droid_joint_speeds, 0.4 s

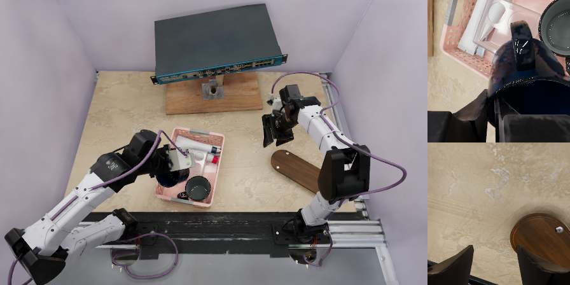R joints 9 95 76 -56 -13 0, 310 -212 116, 18 26 -95, 22 -95 -22, 49. L joints -40 51 54 -50 4 43, 196 156 200, 46 -49 -74, -89 -21 -41, 7. Camera -160 17 970, 48 -1 -88, 0 -100 1

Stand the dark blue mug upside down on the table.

[0.09, 0.09, 0.34, -0.44, -0.32, 0.34, 0.45, -0.07, -0.32, -0.43, 0.55, -0.12, -0.02, 1.00]
